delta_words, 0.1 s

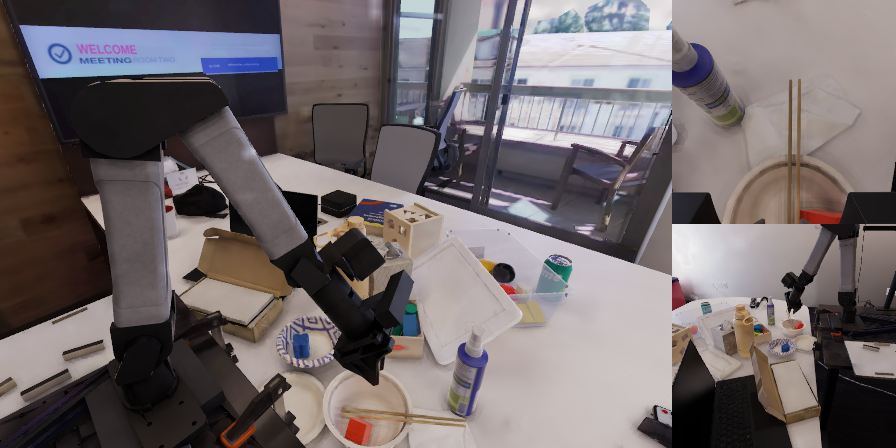R 54 460 375, 62 76 -23, -38 3 -92, 27. Camera 592, -1 44 90, 100 2 0

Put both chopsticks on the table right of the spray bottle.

R left 15 down 13 near 10 tipnear 1 cw 1 tipleft 2 close 1
